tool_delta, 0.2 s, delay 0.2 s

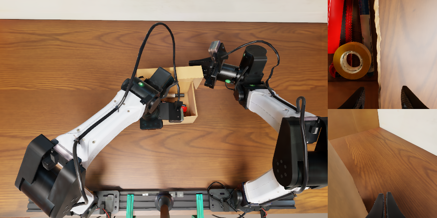R 112 596 362, -91 19 37, 39 10 91, 0. L -7 688 197, 16 99 1, 3 1 -100, 34. Camera 788, 3 94 33, 100 -3 0

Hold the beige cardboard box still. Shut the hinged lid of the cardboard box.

R506449476499489490500 L470527455537499499501
